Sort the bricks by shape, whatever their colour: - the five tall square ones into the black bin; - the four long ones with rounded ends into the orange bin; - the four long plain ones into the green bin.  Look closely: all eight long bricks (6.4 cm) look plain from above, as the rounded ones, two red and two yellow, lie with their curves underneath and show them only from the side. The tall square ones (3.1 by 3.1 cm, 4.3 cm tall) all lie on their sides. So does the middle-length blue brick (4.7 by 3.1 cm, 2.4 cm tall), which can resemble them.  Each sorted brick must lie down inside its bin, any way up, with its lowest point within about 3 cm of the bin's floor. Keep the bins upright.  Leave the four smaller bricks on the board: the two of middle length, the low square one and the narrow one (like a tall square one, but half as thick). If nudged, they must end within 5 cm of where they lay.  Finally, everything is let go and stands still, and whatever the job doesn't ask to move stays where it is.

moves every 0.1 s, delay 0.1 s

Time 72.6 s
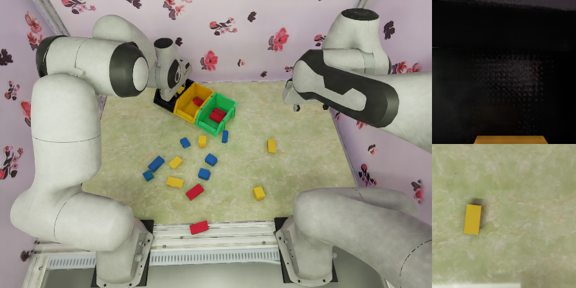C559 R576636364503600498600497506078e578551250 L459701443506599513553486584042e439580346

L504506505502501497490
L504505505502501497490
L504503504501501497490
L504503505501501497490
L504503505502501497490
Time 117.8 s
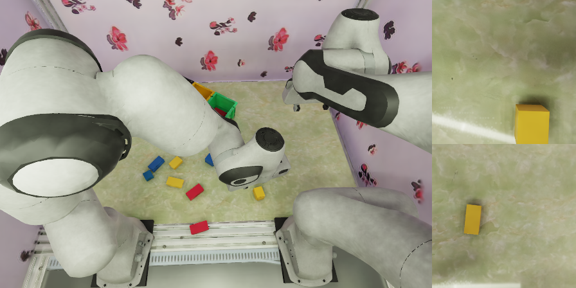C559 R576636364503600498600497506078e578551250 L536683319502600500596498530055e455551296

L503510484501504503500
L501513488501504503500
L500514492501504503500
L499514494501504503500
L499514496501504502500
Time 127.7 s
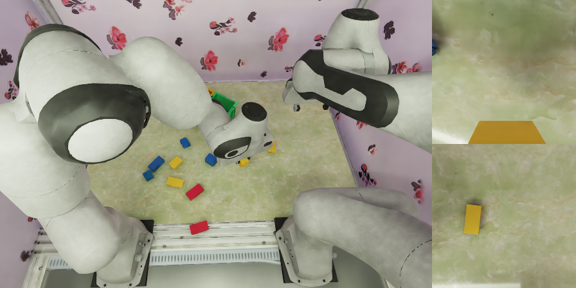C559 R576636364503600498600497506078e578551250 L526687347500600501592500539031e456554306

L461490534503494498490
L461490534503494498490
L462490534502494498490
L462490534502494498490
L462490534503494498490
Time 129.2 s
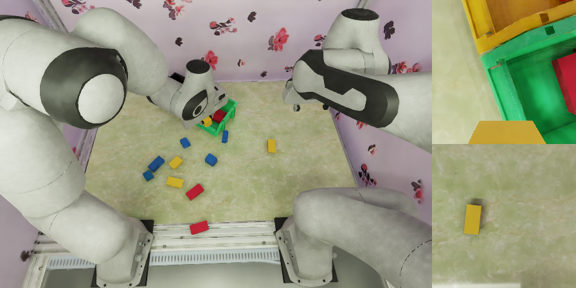C559 R576636364503600498600497506078e578551250 L491683389504600507578492562031e444554314

L469499539501493498490
L470500540501494498490
L470500540501494499490
L470500540501494499490
L470500540500494499490
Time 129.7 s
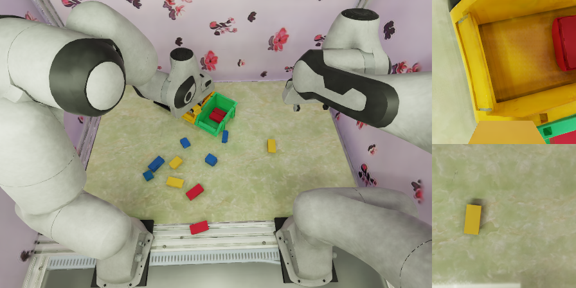C559 R576636364503600498600497506078e578551250 L480682403505599510572489569031e441556319

L470500540500494499490
L469499540500494499490
L469499540500494498490
L469499540500494498490
L469499540499495499490
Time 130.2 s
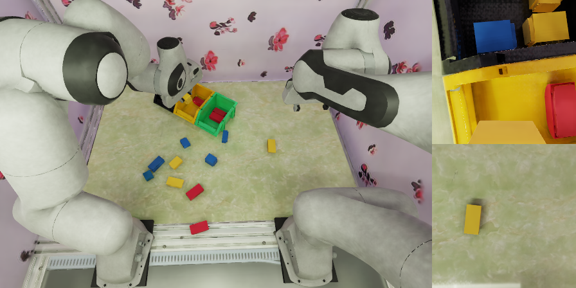C559 R576636364503600498600497506078e578551250 L469681418507599512565486575031e439559325

L469499541499495499490
L470500541500495499490
L470500541500495498490
L470505540500495498490
L469508540500495499490
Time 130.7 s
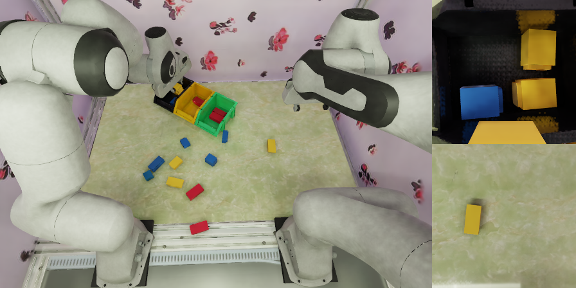C559 R576636364503600498600497506078e578551250 L458681432508599513559485579031e436564332

L473513533500496499490
L478516527499496499490
L484521518499497499490
L488524512
L491525508
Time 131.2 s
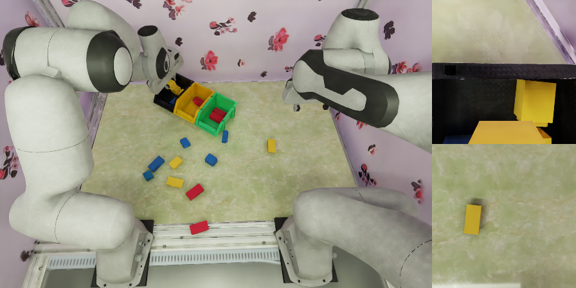C559 R576636364503600498600497506078e578551250 L450688442508599513554485583031e434571340

L492524507
L492520507
L492516507
L493511507
L494506506
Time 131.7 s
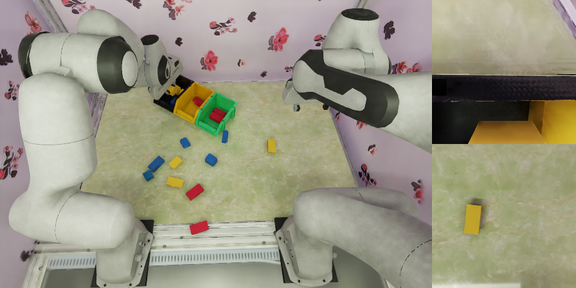C559 R576636364503600498600497506078e578551250 L449697442508599512554486583031e434576344

L495501506
L495498506
L496496505
L496496505
L496497504
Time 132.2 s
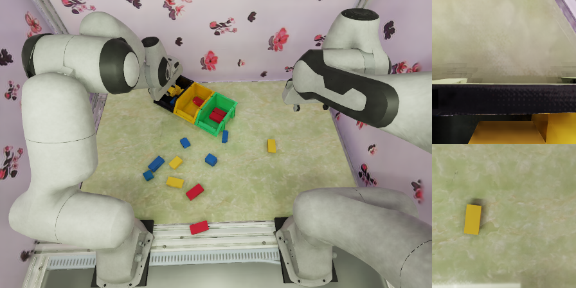C559 R576636364503600498600497506078e578551250 L448699443508599512554486583031e434578345

L496497504
L496501504
L498504503
L500506502
L502508502
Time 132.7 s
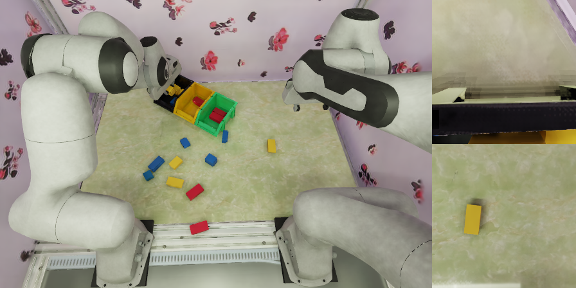C559 R576636364503600498600497506078e578551250 L447699444508599513554485583031e434578346

L503509503
L503506503
L503504502
L502501502501499499514
L502500501501499499511
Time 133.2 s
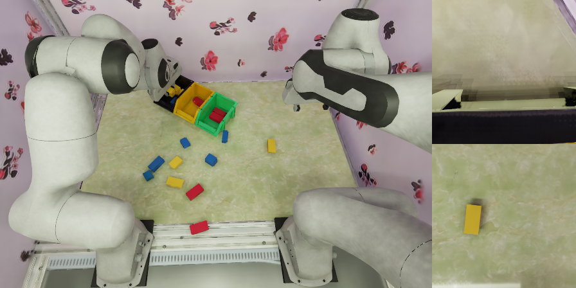C559 R576636364503600498600497506078e578551250 L447701444508599514554484583031e434579347

L502500501501500499509
hold
hold
hold
hold
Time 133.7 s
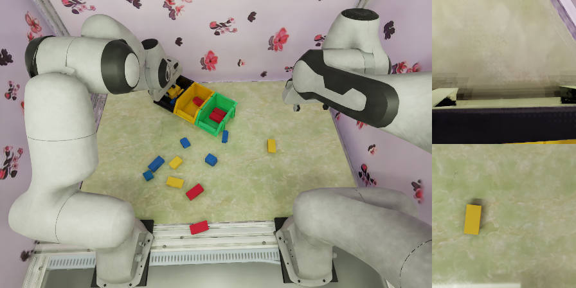C559 R576636364503600498600497506078e578551250 L448701444509599514553483583040e434579347

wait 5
L500490498
L501480497
L504468496
L506458494
L508460488498500501500
L510466482497499501500
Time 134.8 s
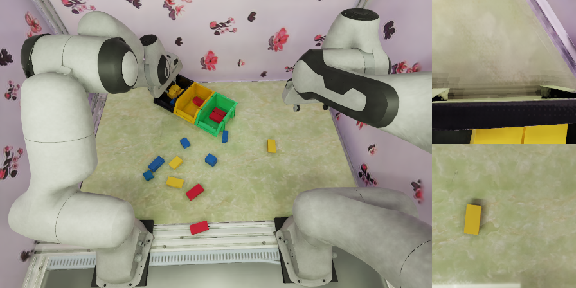C559 R576636364503600498600497506078e578551250 L449695446510598516554481582040e434577345

L514474471496499502500
L516480463496499502500
L519485454496499503516
L520488449496498503516
L520489447496498504509
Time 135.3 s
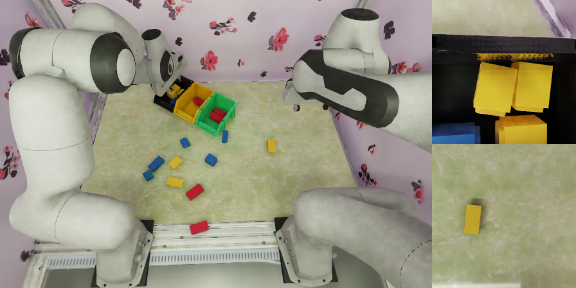C559 R576636364503600498600497506078e578551250 L456689439510598514555483582051e436571339

L519490447497498504500
L517490447498498505500
L516491448498499505500
L515491448499499505500
L514491449499499505500
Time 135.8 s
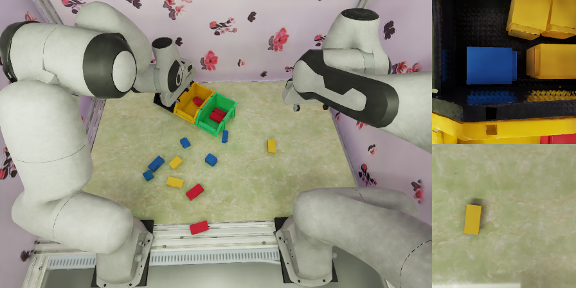C559 R576636364503600498600497506078e578551250 L466688423510599510555486582056e440564332

L514491449499499505500
L514491449499499505500
L514491450499500505500
L514491450499500506500
L514491451499500505500
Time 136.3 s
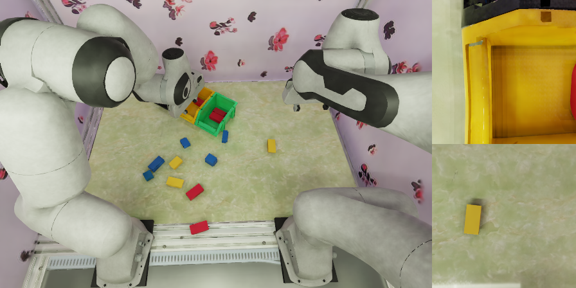C559 R576636364503600498600497506078e578551250 L476688407508599507556490583056e443559324

L514491451499499505500
L514492451499500505500
L513492451499500505500
L514492452500500505500
L514492452500499504500
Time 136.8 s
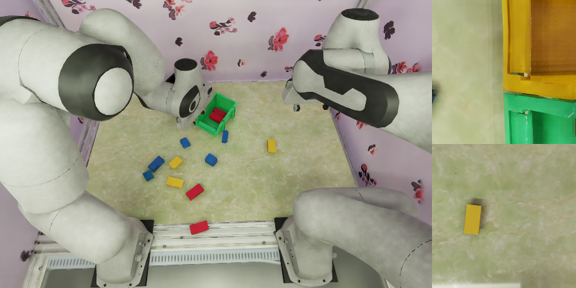C559 R576636364503600498600497506078e578551250 L485688392505600504557494582056e445556317

L514492452500499504500
L514492452500500504500
L515492452500500504500
L515493452500500504500
L515493452500500503500
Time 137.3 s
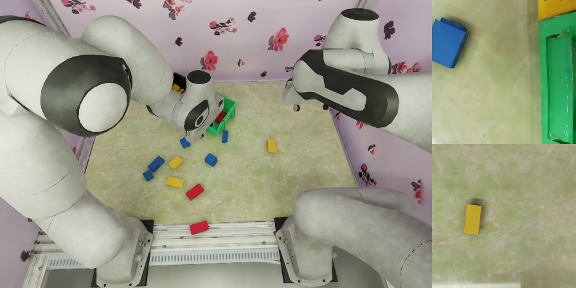C559 R576636364503600498600497506078e578551250 L494688376503600502557497582056e447553311

L515493453500500503500
L507493465500500503500
L505495468500499503500
L503497472501499503500
L503499473501499503500
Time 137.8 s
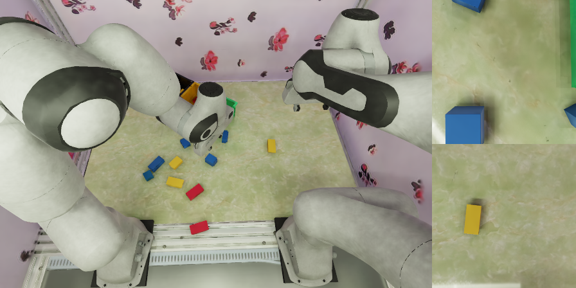C559 R576636364503600498600497506078e578551250 L502688363502600499558499582056e448552306

L502502475501500503500
L501504479501500503500
L498504483501500503500
L497506488501499503500
L496508491502499503500
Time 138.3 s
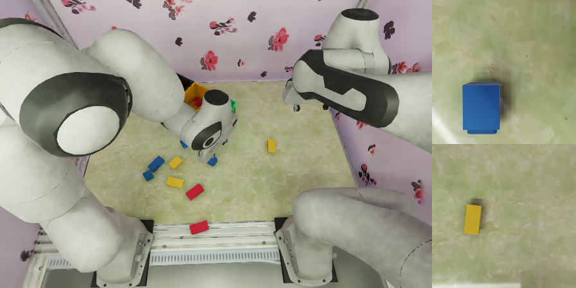C559 R576636364503600498600497506078e578551250 L504689357501600498558501582056e449552305

L496510493502499503500
L496512493
L496514494
L496512495
L496509495
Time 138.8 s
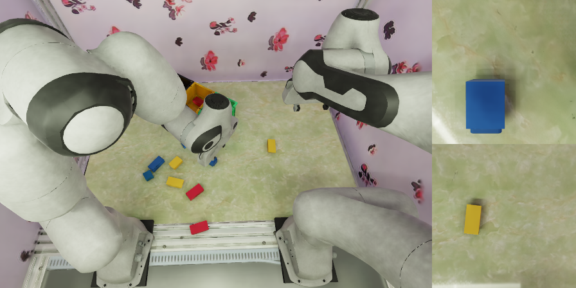C559 R576636364503600498600497506078e578551250 L504692355501600499558501582056e451553306

L496505496
L497503497
L497502497
L497502497
L496502497
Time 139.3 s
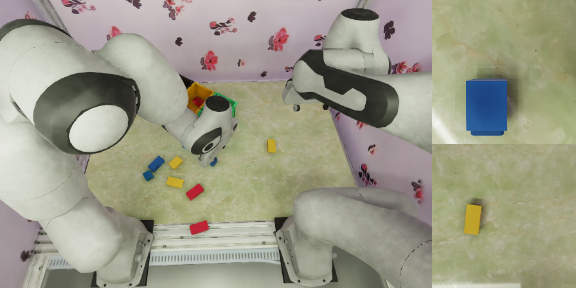C559 R576636364503600498600497506078e578551250 L504693355500600499558501582056e451553307

L496502498
L496501499
L498501500
hold
hold
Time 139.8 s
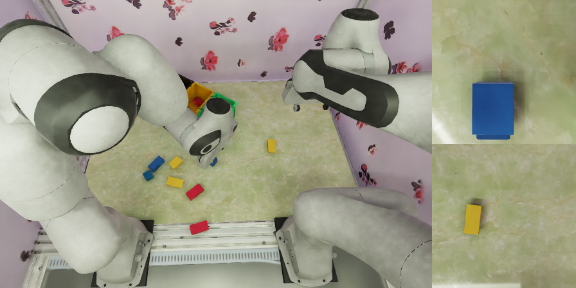C559 R576636364503600498600497506078e578551250 L503693354499600500557501582056e452553307

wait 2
L496502501
L492504502
L489507502
L487510502
L488514502
L489517503
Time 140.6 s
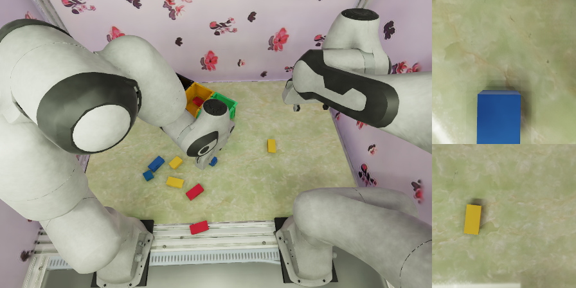C559 R576636364503600498600497506078e578551250 L501695354499600500556501583056e452554307

L491521504
L493525504
L495520504
L497514504
L499507505
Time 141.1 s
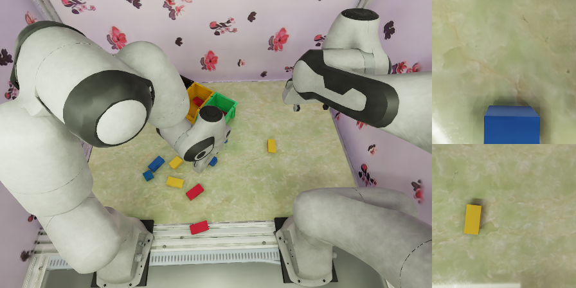C559 R576636364503600498600497506078e578551250 L498702354498600500556501583056e455556311

L500502506
L501500507
L501500507
L500506506
L500513504
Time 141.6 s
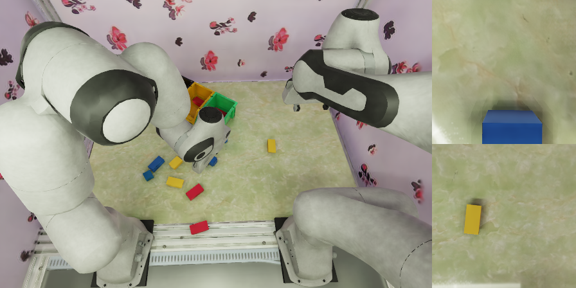C559 R576636364503600498600497506078e578551250 L498703355499600500557500582056e456558313

L501516501
L502518500
L502514500
L502509500
L502504501499500500460
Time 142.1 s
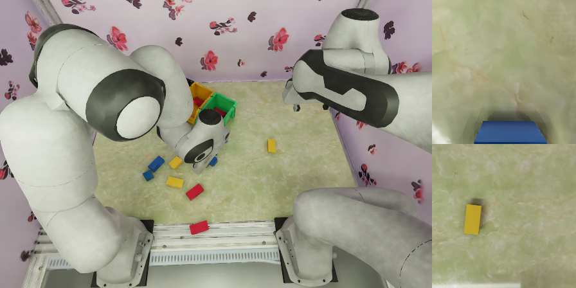C559 R576636364503600498600497506078e578551250 L497707355499600500557501582056e458560315

L502501501500500499460
L502500500500500499474
L501500499499500500482
L500501498499500500482
L501501498499500500482
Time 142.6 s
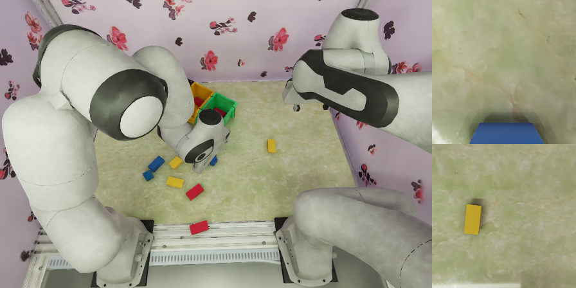C559 R576636364503600498600497506078e578551250 L498708356499600500557501582031e458560316

L500495499
L500488499
L500475500
L499463501
L495450505
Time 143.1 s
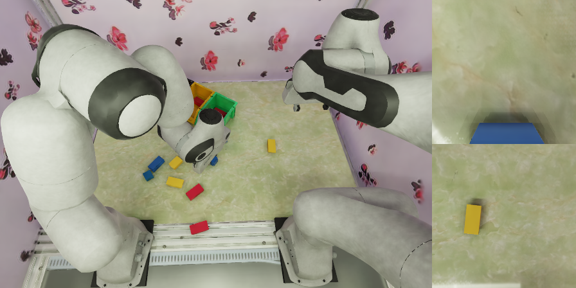C559 R576636364503600498600497506078e578551250 L498707356499600500557501582031e457560315

L491442509
L490453506
L491467500
L494482493
L495492489
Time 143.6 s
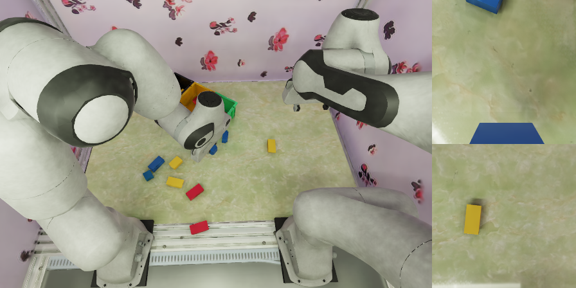C559 R576636364503600498600497506078e578551250 L497692361499600501558500581031e449553309

L495495488
L495495490
L496494492
L497493495
L499493497
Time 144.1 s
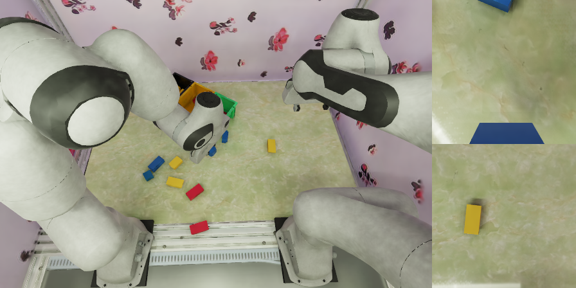C559 R576636364503600498600497506078e578551250 L496693359499600499557501582031e449552307

L500495498
L501498499
hold
L501503500
L501503500
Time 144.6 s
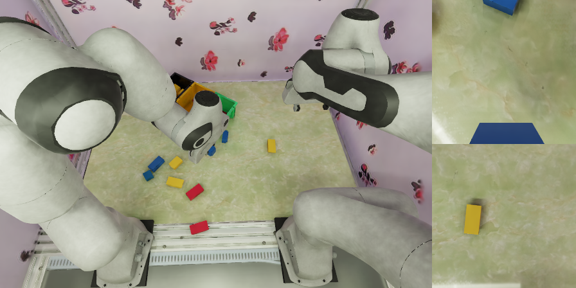C559 R576636364503600498600497506078e578551250 L496691358499600499557501582031e447551305

L501503501
L501503501
L501503501
L501503501
L501503502
L500503502
L500503502
L500502502
L501502502
L501501502
L501500503
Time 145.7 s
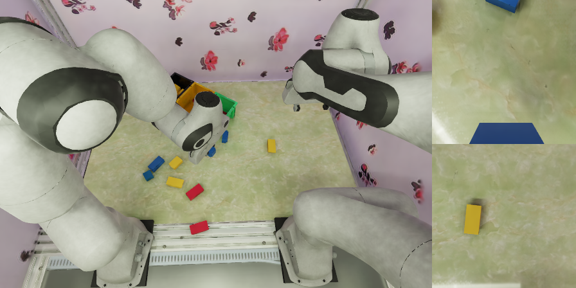C559 R576636364503600498600497506078e578551250 L496691358499600499557502582031e447551306

L502500503
L502500503
L502500502
hold
hold
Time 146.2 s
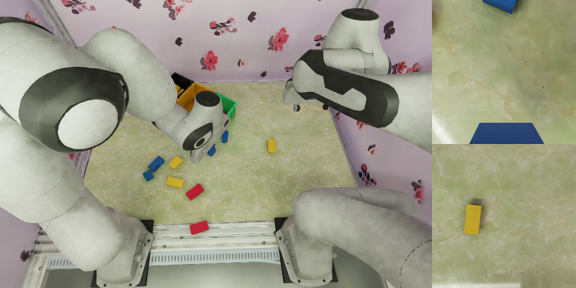C559 R576636364503600498600497506078e578551250 L496691358499600499557501582031e447552306

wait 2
L494498508
L489497516
L482495527
L477493535
L474493540
L473493541
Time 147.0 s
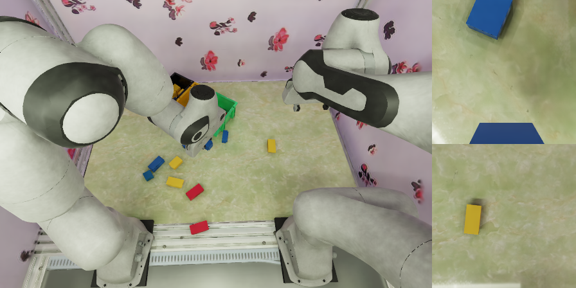C559 R576636364503600498600497506078e578551250 L491690368500600501557499582031e446552308

L474493540
L475493539498499501490
L476493539
L476493539
L476493539
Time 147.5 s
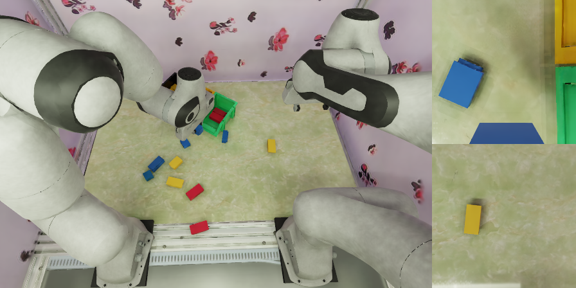C559 R576636364503600498600497506078e578551250 L482687382499600501556499583031e444553312

L476494539
L476494539
L476494539
L476494539498499500490
L476493540
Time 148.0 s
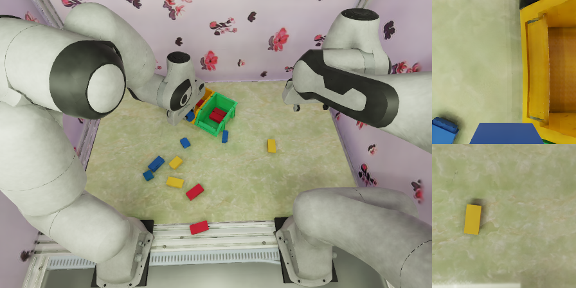C559 R576636364503600498600497506078e578551250 L473685397499600501556499583031e442555317

L475493540
L475493540
L475493541
L476494541
L476494541
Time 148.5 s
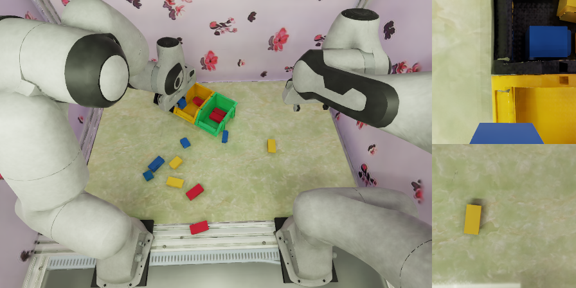C559 R576636364503600498600497506078e578551250 L464683412499600502555499583031e440558323

L476495541
L475496541497499500490
L475497542
L475501541
L474505541
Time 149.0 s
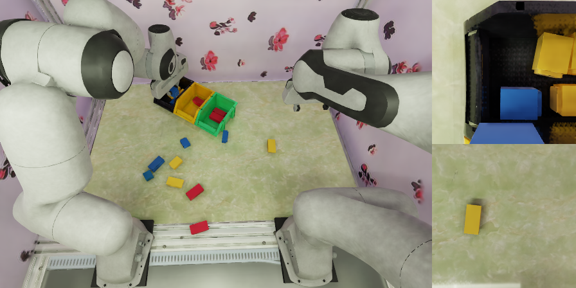C559 R576636364503600498600497506078e578551250 L454682427498600501555500584031e439564331

L477510533
L480514526
L485518516
L488521510
L491521505
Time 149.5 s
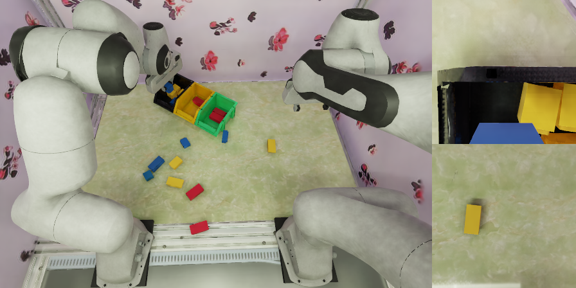C559 R576636364503600498600497506078e578551250 L447688437498600500555501584031e438571339

L492519503
L493516502
L494511502
L494507502
L495505502
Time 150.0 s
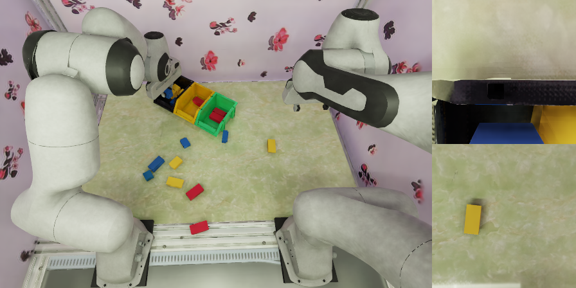C559 R576636364503600498600497506078e578551250 L445697437497600499555503584031e438576343

L495503502
L495503502
L495503502
L495503502
L496501502
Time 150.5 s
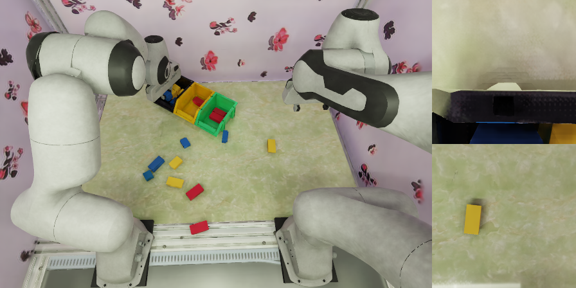C559 R576636364503600498600497506078e578551250 L444700437497600499555503584031e438577344

L497498502
L498496503
L498495503
L498495503
L498495503
L499495502501499498514
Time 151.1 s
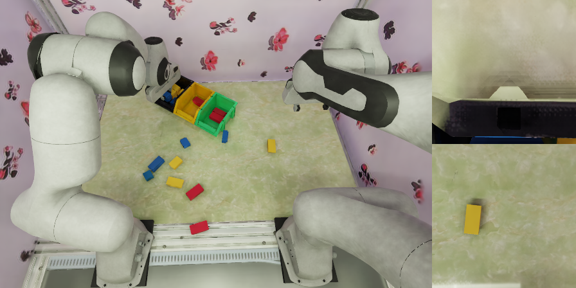C559 R576636364503600498600497506078e578551250 L443701437497600499555502584031e438578345

L500496501500499498508
L501497499500499499507
L501497499
L501497498
L501497498
